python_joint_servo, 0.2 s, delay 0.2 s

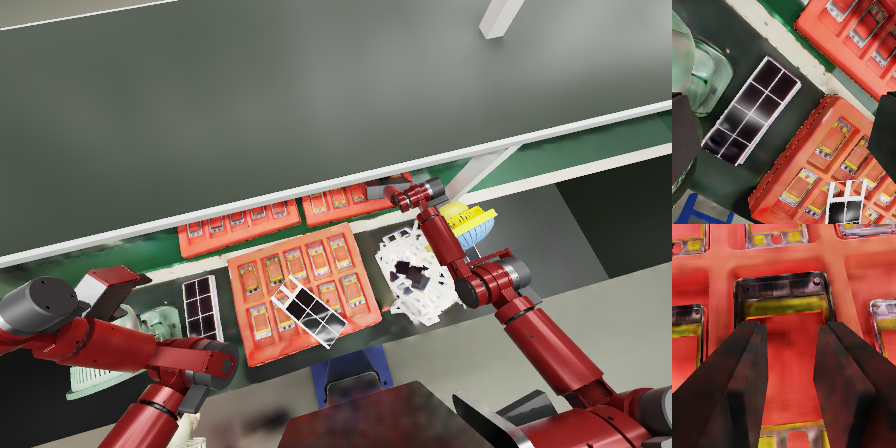R joints 156 -97 -87 -19 -18 48 18, 663 -270 47, 62 -9 -78, -14 -99 0, 20. L joints -138 -113 88 -113 36 142 -23, 419 430 299, 27 1 -96, 64 -75 17, 78. Camera 275 -8 904, 30 -8 -95, -25 -97 0
right.servo_j([2.721, -1.696, -1.510, -0.337, -0.306, 0.833, 0.319])
right.gripper.move(0.020)
left.servo_j([-2.408, -1.980, 1.544, -1.980, 0.636, 2.478, -0.396])
left.gripper.move(0.078)

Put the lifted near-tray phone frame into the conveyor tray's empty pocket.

right.servo_j([2.746, -1.690, -1.527, -0.223, -0.312, 0.748, 0.358])
right.gripper.move(0.028)
